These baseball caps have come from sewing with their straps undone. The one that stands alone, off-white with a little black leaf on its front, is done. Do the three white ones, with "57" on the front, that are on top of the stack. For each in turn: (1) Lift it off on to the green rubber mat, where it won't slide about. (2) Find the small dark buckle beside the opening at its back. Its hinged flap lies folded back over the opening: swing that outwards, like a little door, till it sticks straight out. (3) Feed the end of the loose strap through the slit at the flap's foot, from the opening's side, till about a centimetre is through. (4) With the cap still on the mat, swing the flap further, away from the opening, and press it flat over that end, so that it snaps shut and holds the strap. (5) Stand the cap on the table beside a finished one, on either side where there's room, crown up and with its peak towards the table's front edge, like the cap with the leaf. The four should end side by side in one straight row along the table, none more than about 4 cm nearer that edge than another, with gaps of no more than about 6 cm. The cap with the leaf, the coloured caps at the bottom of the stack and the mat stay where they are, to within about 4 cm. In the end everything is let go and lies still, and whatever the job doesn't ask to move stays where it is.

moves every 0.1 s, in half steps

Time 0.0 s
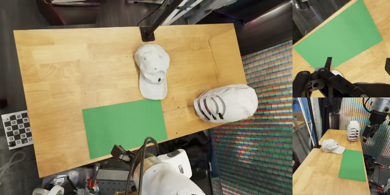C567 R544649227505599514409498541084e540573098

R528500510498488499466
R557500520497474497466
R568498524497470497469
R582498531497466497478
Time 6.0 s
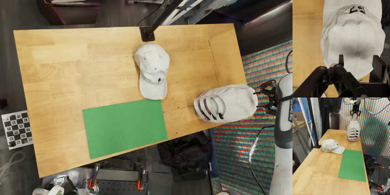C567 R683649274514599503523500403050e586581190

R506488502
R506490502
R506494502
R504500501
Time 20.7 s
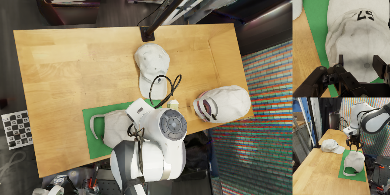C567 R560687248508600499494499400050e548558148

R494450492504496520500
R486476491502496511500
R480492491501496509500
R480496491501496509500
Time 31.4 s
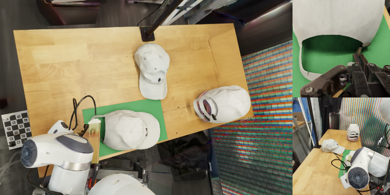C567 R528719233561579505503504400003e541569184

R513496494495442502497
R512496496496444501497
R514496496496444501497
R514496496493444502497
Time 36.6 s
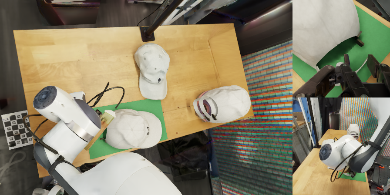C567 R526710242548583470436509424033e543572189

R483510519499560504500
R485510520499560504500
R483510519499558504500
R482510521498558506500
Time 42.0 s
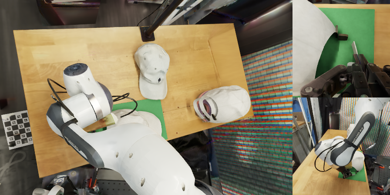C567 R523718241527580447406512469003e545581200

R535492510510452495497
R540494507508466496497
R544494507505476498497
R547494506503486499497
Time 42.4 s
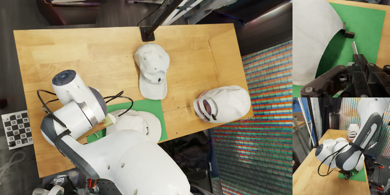C567 R524718241535582454411514456003e543579198

R542494506501490498497
R540494506501492498497
R536494506501492498497
R534494505501492498497
R534494505501492498497
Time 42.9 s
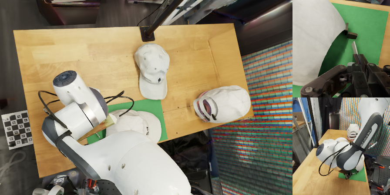C567 R526718241536582455412514455003e544578197

R534494505501492498497
R530494506
R518494504
R506494502
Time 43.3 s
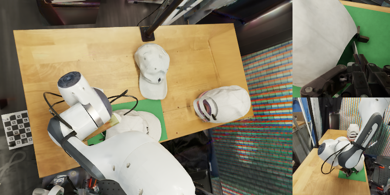C567 R531718242538581456413515453003e545578197

R495494502
R489494501
R487496500
R487496500
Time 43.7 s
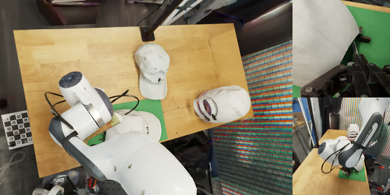C567 R531718242538581456413515453003e545578197

R488498498
R490498499
R494498498
R496500499
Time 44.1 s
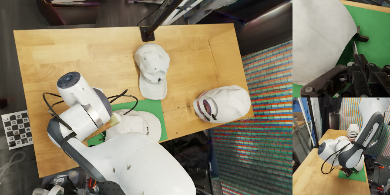C567 R530718242538582457413515452003e545578196

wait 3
R495498496500506500497
R494498494500508500497
R493498491502510501497
R493496489502512501497
R494496492502510501497
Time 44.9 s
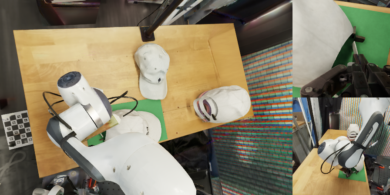C567 R529718241536582456412515456003e545577196

R498498493502506501497
R500498494
R502500494
R501500496
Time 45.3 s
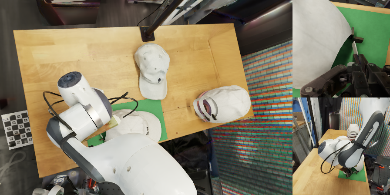C567 R528717241536582455411515457003e545577196

R501500496
hold
hold
hold
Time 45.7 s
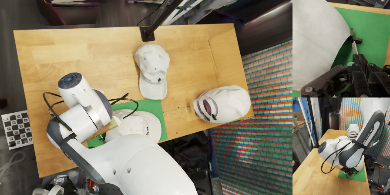C567 R528717240535582456411515457003e545577195

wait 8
R501502498
R502504494
R503504491
R504502489
R503500491
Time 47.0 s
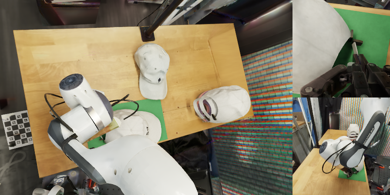C567 R529718239535582455411515458003e545576195

R502498494
R503496499
R501496498
hold
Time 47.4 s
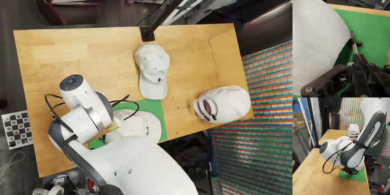C567 R529718239535582455411515458003e545576195

hold
hold
hold
hold
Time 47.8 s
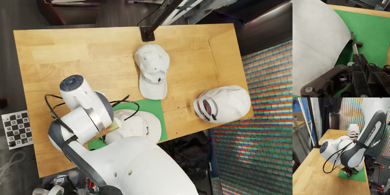C567 R529717239535582456411515458003e545576194

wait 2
R501500496
R501500492
R501500492
R502500494
hold
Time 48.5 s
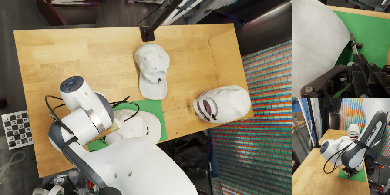C567 R529717238535582456411515457003e545576194

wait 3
R504498499502500494497
R509498499504498489497
R510498495505498487497
R513498494505498487497
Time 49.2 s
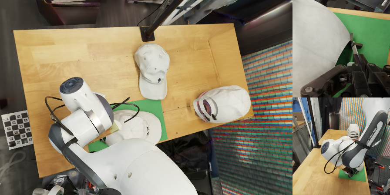C567 R530717237536582456411517458003e545575194

R511498491504496489497
R511498491503496491497
R510496495505496493497
R508498501505496493497
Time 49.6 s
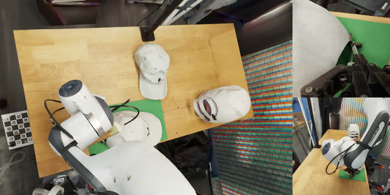C567 R531717235537582456411518458003e545575193

R507498505505496493497
R506498506505496493497
R506500506504496495497
R506500506504496495497
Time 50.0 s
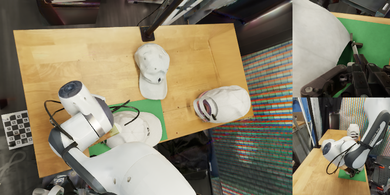C567 R531717235538582456411519458003e545574192

R504500506504498495497
R502500505
R501500504
hold
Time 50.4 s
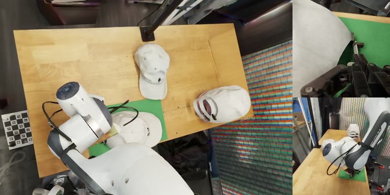C567 R531717235540581458412521457003e544574192

hold
hold
R504500499
R505500498
R506500494
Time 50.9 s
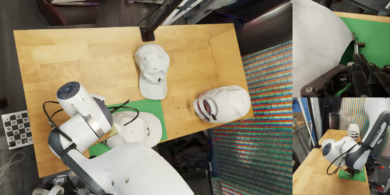C567 R532717236540581458412522458003e544574192

R505500491
R506500487
R505500487
R504500489
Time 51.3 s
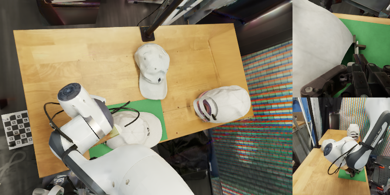C567 R532717235540581458412522458003e544574192

R503500492
R502500494
R501500496
R501500496
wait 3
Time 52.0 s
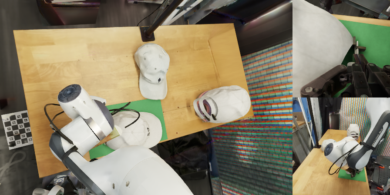C567 R533717234540581458412522458003e544573191

hold
R502500494
R503500492
R503500492
R500500494
hold
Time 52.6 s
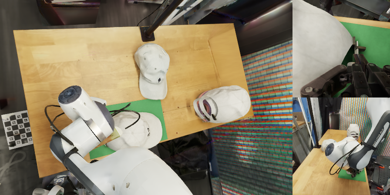C567 R533717233540581458412522458003e545573191

hold
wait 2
R498500499497492503497
R498500499494486504497
R498500499491478507497
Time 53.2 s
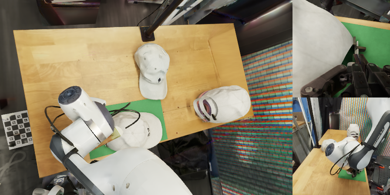C567 R533717233541581458413520454003e544573190

R498500499491474507497
R499500497494478506497
R499500497494482506497
R501500496496488505497
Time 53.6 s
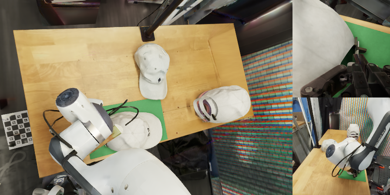C567 R533718232542581459417516446003e544573190

R501498496497492503497
R501498498499494502497
hold
hold
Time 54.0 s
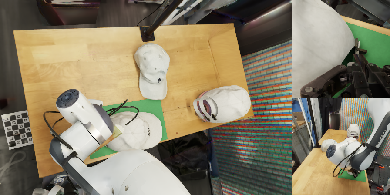C567 R534717232542581460418515444003e544572190

hold
hold
hold
hold
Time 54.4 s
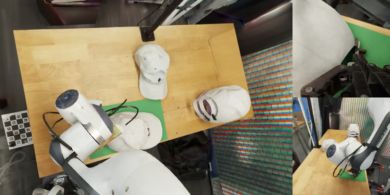C567 R533717232543581460419515443003e545572190

hold
hold
R500500500500500500514
R500500500500500500508
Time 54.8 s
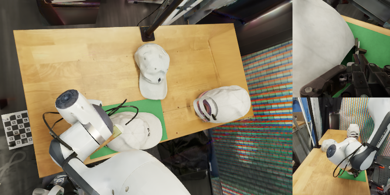C567 R533717232543581460419515443009e545572190

R500500500500500500507
hold
hold
hold
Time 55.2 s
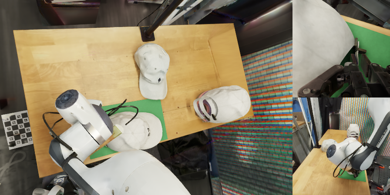C567 R533717232543581460419515443011e545572189

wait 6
R498482499
R495464496
R495466496
R494472492
R489484483497500497500
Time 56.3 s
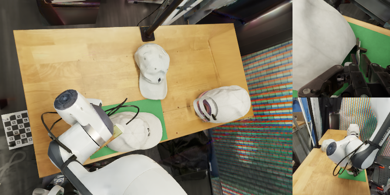C567 R533714233543582463420516442011e544571187

R483492477498498495500
R479498476498498493500
R484498480498500493500
R484498484501500492500
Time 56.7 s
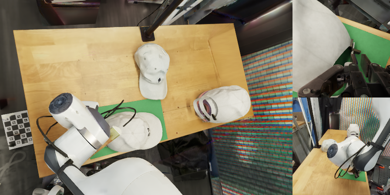C567 R531714231544582463421516440011e544570186

R486498485501498492500
R484498486503498491500
R484498486504496489500
R487498489503498491500
